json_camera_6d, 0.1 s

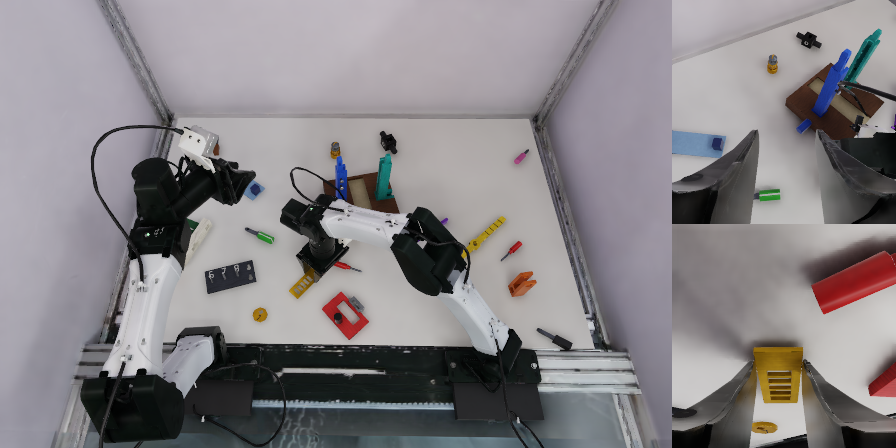R -54 120 1051, 2 48 88, 74 58 -33, 31. L -189 -110 836, 57 -64 52, 82 42 -38, 38. Camera 990, -1 -49 -87
{"right": {"position": [-0.054, 0.120, 1.051], "rotation": [0.669, -0.658, 0.346, 0.743, 0.582, -0.330], "gripper": 0.031}, "left": {"position": [-0.189, -0.110, 0.836], "rotation": [-0.025, -0.640, -0.768, 0.823, 0.423, -0.379], "gripper": 0.038}}

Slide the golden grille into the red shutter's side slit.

{"right": {"position": [-0.053, 0.115, 1.041], "rotation": [0.661, -0.663, 0.351, 0.750, 0.572, -0.331], "gripper": 0.000}, "left": {"position": [-0.189, -0.110, 0.836], "rotation": [-0.025, -0.640, -0.768, 0.823, 0.423, -0.379], "gripper": 0.038}}
